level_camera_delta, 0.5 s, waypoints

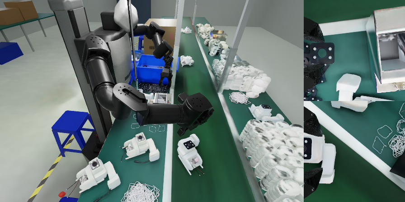R 191 658 544, -10 96 26, 86 -6 51, 64. L 106 700 1053, -10 99 -6, -97 -9 24, 44. Camera 819, 0 62 78, 100 0 0

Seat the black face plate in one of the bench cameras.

R460458585553486492501 L477420428444464507493
